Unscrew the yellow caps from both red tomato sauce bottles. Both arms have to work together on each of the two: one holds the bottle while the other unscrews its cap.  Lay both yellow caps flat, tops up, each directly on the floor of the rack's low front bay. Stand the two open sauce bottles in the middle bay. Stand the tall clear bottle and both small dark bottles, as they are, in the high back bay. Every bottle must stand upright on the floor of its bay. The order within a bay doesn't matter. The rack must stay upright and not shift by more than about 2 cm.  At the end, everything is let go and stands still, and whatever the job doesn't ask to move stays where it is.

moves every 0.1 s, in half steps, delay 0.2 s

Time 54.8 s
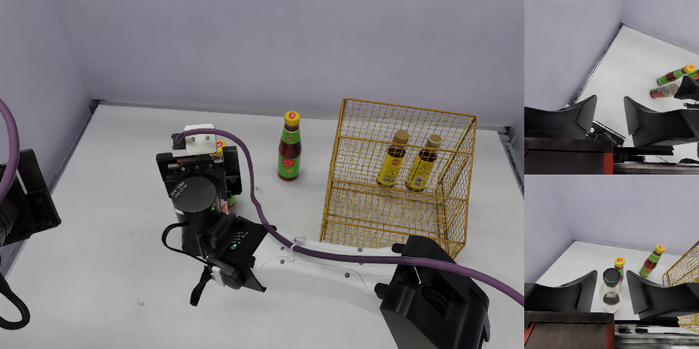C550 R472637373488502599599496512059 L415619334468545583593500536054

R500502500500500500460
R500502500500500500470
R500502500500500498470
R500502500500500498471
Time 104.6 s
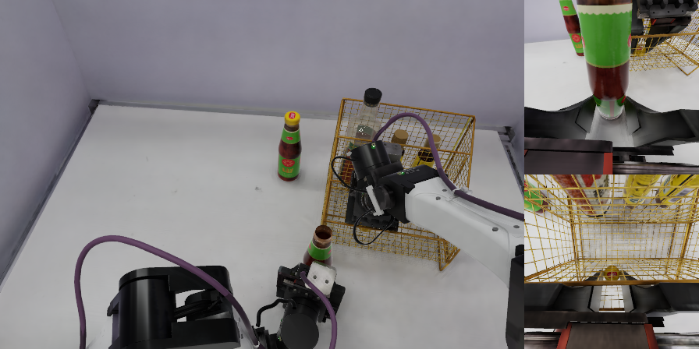C550 R551678366512583554598498482038 L524688344535504594594503465067

L503472506504492485500
L503472506504494485500
L503472506504494485500
R500488496 L497468490505494487500
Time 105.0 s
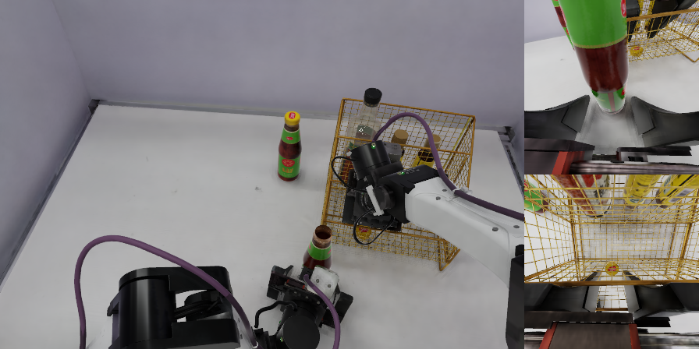C550 R551678366511583554598498482044 L523691343536507593593507463083

R499476494 L491466473503494490500
R497462492 L482462450501498494500
R497446492 L474456432
R497430490 L459454438500502496500
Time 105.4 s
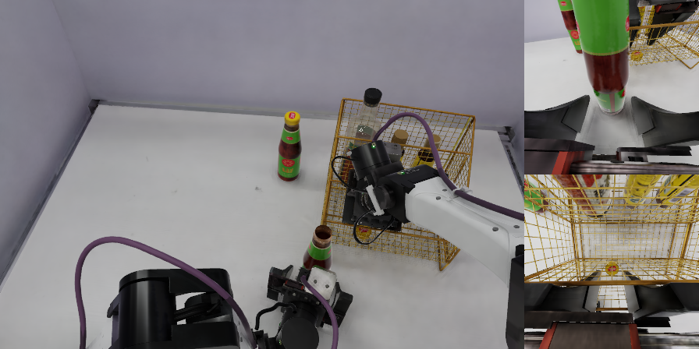C550 R551678366511584553598498483044 L523689341535504594594503465083

R497416492 L448460449500502500500
R497404490508502501500 L430478484500508504500
R494398487508502501500 L421488511499514506500
R486402479510502499500 L421494535498522504500
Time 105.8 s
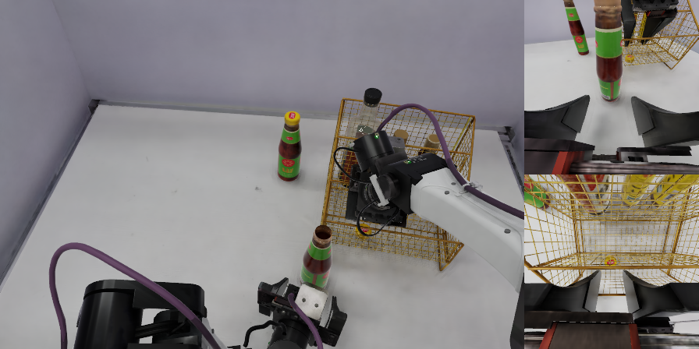C550 R551671364511585551599497484044 L519681331538502593593500462083

R477408476514502498500 L435490549500526500500
R475422473516502498507 L452488556502530498500
R479430474520506496507 L466490554502534500500
R480432480522508496508 L480488557504534500500
